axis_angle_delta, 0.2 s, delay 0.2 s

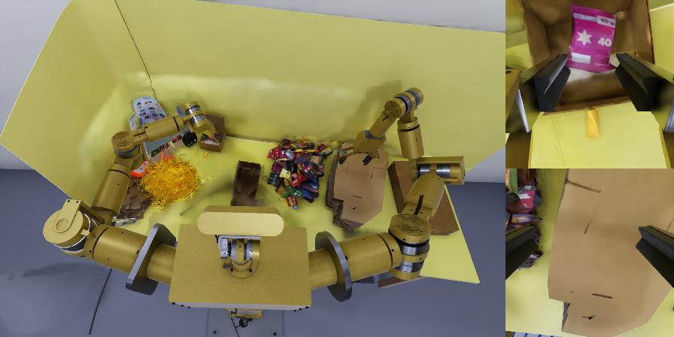R 442 -451 165, 4 3 -100, 1 -100 -3, 91. L 637 194 43, 30 -6 -95, -34 -94 -5, 46. Camera -174 -20 1198, 49 0 -87, 2 -100 1

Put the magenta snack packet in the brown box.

left position: -0.1 0.1 -1.3; rotation: 0.97 0.09 -0.21 0.2; gripper: 3.7
